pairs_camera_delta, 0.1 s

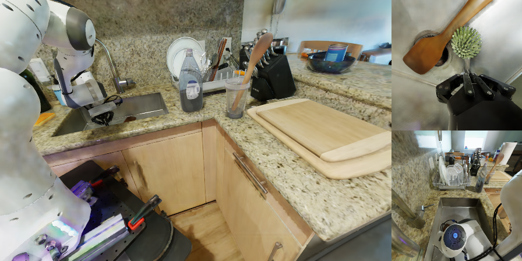R -562 -28 1024, 2 76 64, -76 43 -49, 6. Camera 516, -7 -83 -55

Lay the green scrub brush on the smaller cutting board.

position x=+1 y=+0 z=-4 rotation rx=-0.4 ry=+0.1 rz=+0.0 grip=-6
